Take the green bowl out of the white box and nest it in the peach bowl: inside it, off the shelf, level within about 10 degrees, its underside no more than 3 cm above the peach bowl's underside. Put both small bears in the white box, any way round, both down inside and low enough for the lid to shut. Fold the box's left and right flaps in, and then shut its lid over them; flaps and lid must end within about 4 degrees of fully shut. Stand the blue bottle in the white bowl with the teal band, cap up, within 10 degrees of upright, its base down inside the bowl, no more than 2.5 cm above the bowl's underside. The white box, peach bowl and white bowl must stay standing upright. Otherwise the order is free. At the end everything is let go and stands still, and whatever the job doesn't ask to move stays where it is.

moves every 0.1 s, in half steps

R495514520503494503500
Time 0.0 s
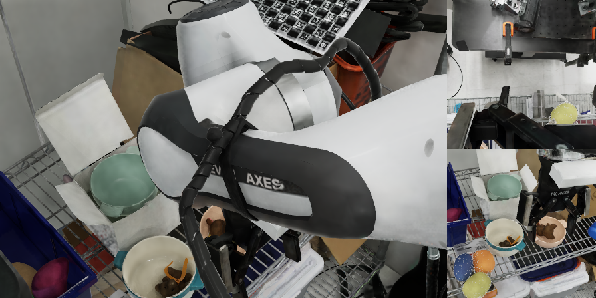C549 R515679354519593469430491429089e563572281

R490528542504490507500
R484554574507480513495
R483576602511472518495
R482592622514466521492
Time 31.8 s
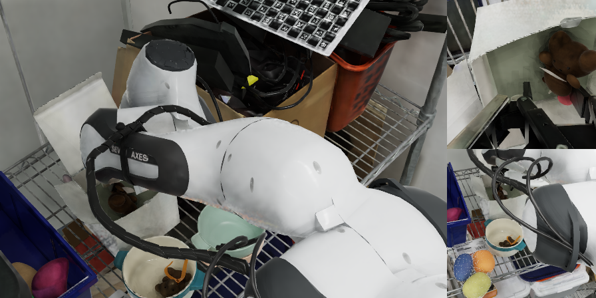C549 R456731435472595513420485442047e531632329

R529506524530512455500
R531508525531512453500
R530510527529512459500
R528510528526510466500
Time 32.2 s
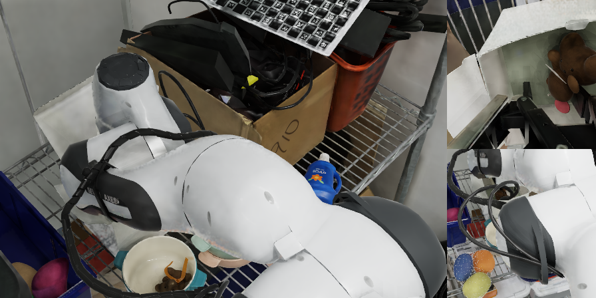C549 R459733437492597525418507444047e525633325

R528494520521508476500
R528476511516508483500
R523430500512506489500
R520392491508506492500
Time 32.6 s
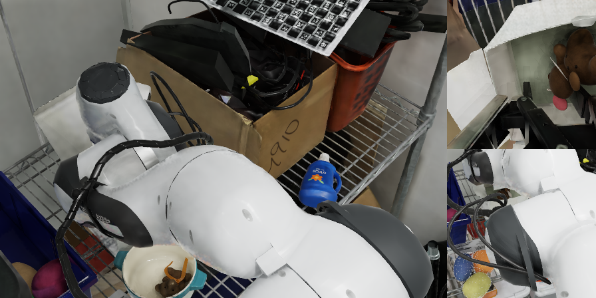C549 R459731439498595531418516445047e522633323

R521376478504510493500
R526374466500512492500
R544408437493522489500
R558442415486530487500
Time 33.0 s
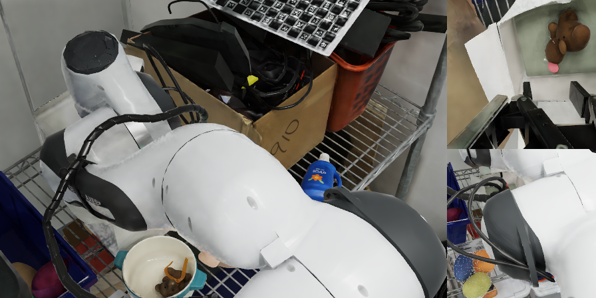C549 R458716437499595532416516449047e522624319

R571476393482542486500
R578494378479550485500
R579498376479554483500
R577494377479556483500
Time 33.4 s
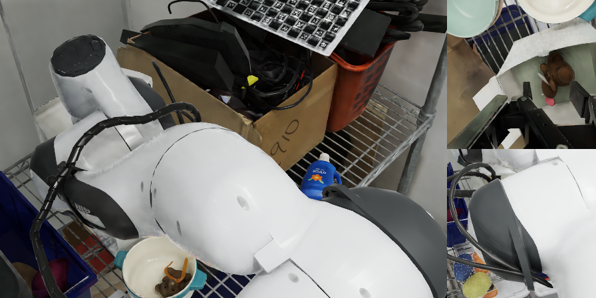C549 R464717423509597521408516465047e521616314

R576514379479556483500
R575536383479556485500
R569570393480552487505
R566592402482548488505
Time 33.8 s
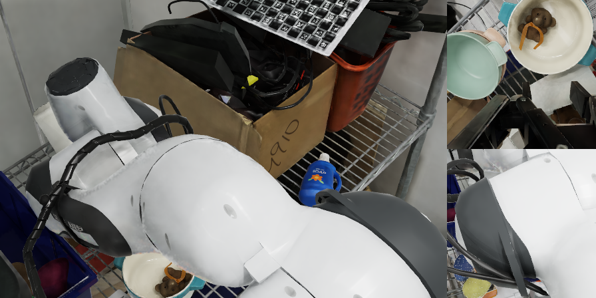C549 R471725409518598508403519486051e520614310

R557580419487540491505
R549564434490532492500
R534532456494522493500
R522506474499516496500
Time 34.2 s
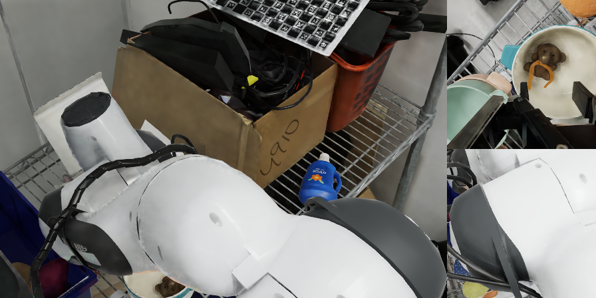C549 R476736400522598500402522496053e518616310

R514492484501512498500
R513488488501510498500
R513488488501508498500
R513488488501508498500
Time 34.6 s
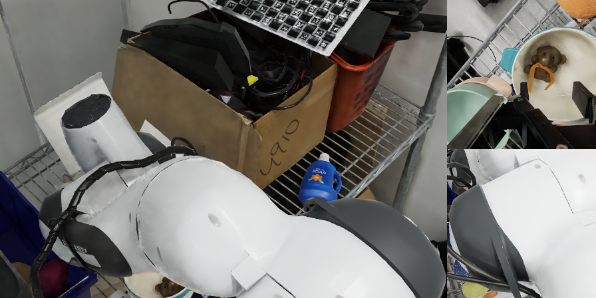C549 R476737400522598499402522498053e518615310

R513486488501506498500
R512486491
R509488494
R505490497
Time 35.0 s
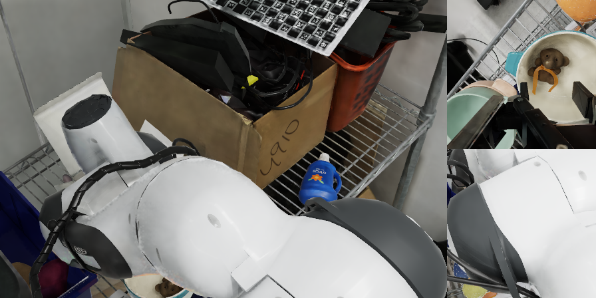C549 R478735399523597499403523501053e518614309

R504496499
hold
hold
R499504504
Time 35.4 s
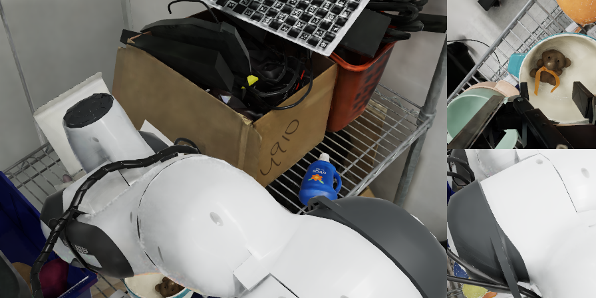C549 R478735398523597499403523501053e519613309

R499502504
R499502504
R499502504
R499502504
R499502504
R499502504
R500506506500506500500
R500510508500514500500
R501516512500530500500
R502524514500542500500
R500530516498550501500
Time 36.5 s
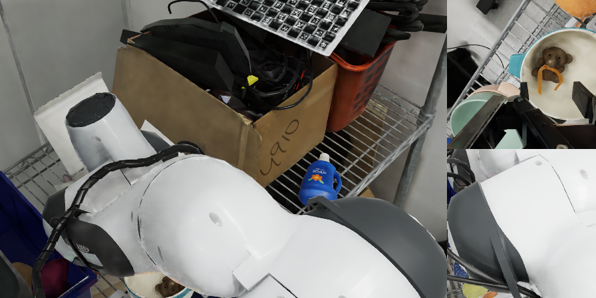C549 R479736399523597498404523514053e519614309

R500532515496552501500
R497528513494544502500
R497524511494538502500
R494536508494526502500
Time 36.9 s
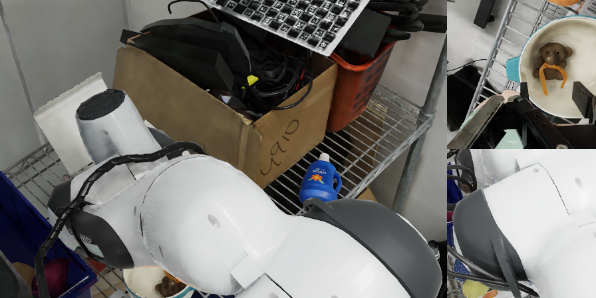C549 R480739401522597494408522533053e518618312

R491546504494518502500
R492560500494512502500
R491568498494508502500
R497562497494506502500
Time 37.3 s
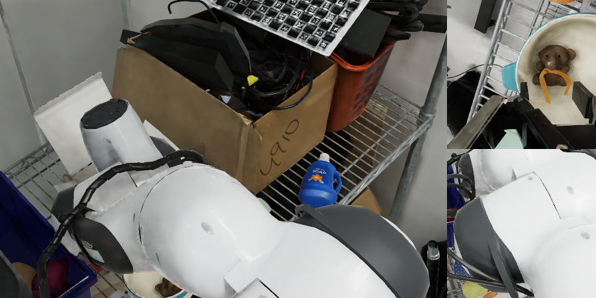C549 R481745401523597492410524536053e517623313

R499554498497506503500
R498552501497506505500
R496554501498504507500
R492546500499504513500
